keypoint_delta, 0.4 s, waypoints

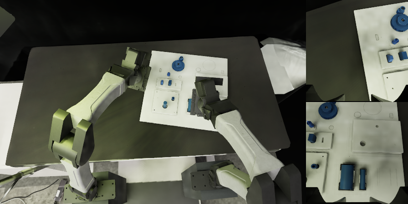R 184 794 301, 6 85 53, 100 -1 -10, 45. L -79 787 416, 14 85 51, 95 2 -30, 49. Camera 877, -1 92 40, 100 1 0

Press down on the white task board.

R485501486500487520509489514 L491477502518486511511489518
